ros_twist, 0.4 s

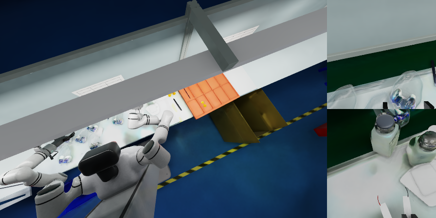R 288 -198 108, 26 -9 -96, -37 -93 -2, 11. L 331 334 232, 56 -13 -82, -23 -97 -1, 64. Camera 49 -291 1020, 23 -10 -97, -39 -92 0

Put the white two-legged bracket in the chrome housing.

right_twist: {linear: {x: 0.008, y: 0.277, z: -0.021}, angular: {x: -0.17, y: 0.07, z: -0.06}}
right_gripper: {position: 0.000}
left_twist: {linear: {x: 0.000, y: 0.000, z: 0.000}, angular: {x: 0.00, y: 0.00, z: 0.00}}
left_gripper: {position: 0.064}
